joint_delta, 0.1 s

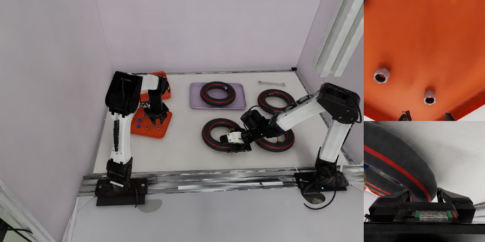R joints 58 96 39 9 -10 -43, 178 -53 29, 19 64 -74, -92 -15 -36, 43. L joints -22 111 78 -58 1 -49, 323 264 42, -2 0 -100, 44 -90 -1, 29. Camera -560 187 939, 71 -3 -71, -4 -100 0

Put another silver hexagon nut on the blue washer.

R500501501490495495491 L499509479536502481499
